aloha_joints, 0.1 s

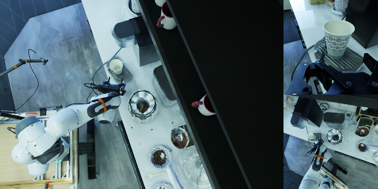R joints 4 13 31 -134 116 141 26, 443 442 123, 19 89 -40, 98 -20 2, 88. Camera 582 3 1479, 2 22 -97, 100 -9 0
[0.079, 0.231, 0.533, -2.342, 2.032, 2.454, 0.461, 0.99]

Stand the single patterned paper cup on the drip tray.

[0.070, 0.198, 0.535, -2.375, 1.991, 2.443, 0.506, 1.00]
